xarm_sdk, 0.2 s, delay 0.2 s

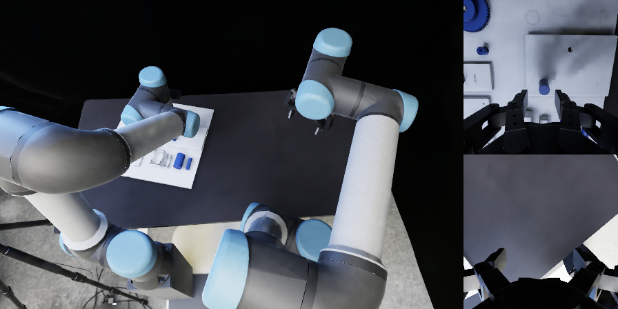R 323 -254 313, 0 0 -100, -69 -73 0, 85. L 479 193 87, 0 0 -100, -25 -97 0, 36. Camera -166 -8 1007, 49 -3 -87, -6 -100 0
right.set_servo_cartesian([323.4, -253.9, 312.8, 179.8, 0.0, -43.5])
right.set_gripper_position(848)
left.set_servo_cartesian([479.1, 193.0, 87.5, 179.9, 0.0, -14.5])
left.set_gripper_position(358)

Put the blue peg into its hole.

right.set_servo_cartesian([323.3, -253.8, 312.9, 179.8, 0.0, -43.5])
right.set_gripper_position(850)
left.set_servo_cartesian([481.2, 187.9, 88.4, 180.0, -0.1, -14.5])
left.set_gripper_position(360)
